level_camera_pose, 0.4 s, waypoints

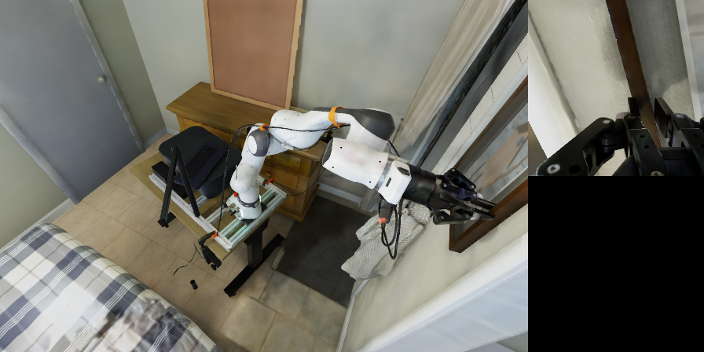R 456 426 303, 89 6 -45, 44 -31 84, 22. Camera 1281, 0 73 68, 100 0 0
R614606326589506455544469584022

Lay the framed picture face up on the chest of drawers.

R611597325589504454543460581000
